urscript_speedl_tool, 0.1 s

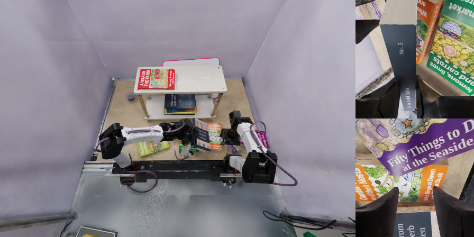R 279 878 336, 3 100 0, -9 0 -100, 49. L 103 813 348, 68 73 6, -73 68 -1, 21. Camera 952, -1 87 49, 100 1 0

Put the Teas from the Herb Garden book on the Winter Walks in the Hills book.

speedl(in_tool([0.000, 0.000, 0.000, 0.00, 0.00, 0.00]), a=5) # right
rq_move(112) # right
speedl(in_tool([0.000, 0.000, 0.000, -0.01, 0.03, 0.02]), a=5) # left
rq_move(255) # left
